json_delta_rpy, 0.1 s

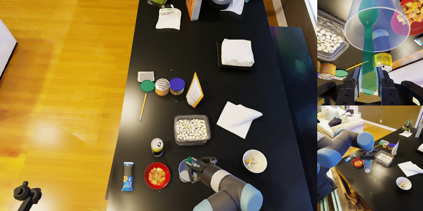R 390 -89 238, 53 44 -73, -64 77 0, 19. Camera 199 46 1116, 46 0 -89, 0 -100 0

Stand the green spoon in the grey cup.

{"arm": {"position": {"x": -1.7, "y": 3.5, "z": -13.0}, "grip": 0.00}}
